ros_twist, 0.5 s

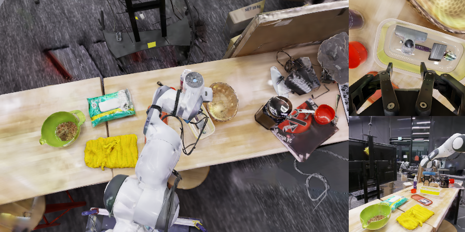R 632 -182 110, 2 -1 -100, -68 -73 -1, 52. Camera 244 -139 1216, 29 3 -96, 9 -100 0

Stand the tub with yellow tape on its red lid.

twist: {linear: {x: -0.040, y: 0.009, z: 0.019}, angular: {x: -0.07, y: 0.03, z: 1.33}}
gripper: {position: 0.043}
